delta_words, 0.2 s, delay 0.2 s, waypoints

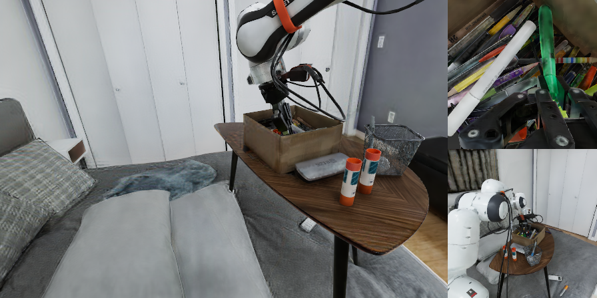R 174 266 633, 32 94 -13, -40 1 -92, 16. Camera 335, -3 42 91, 100 6 0

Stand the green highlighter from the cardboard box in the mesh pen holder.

R right 4 up 71 near 4 tipnear 1 ccw 1 close 16
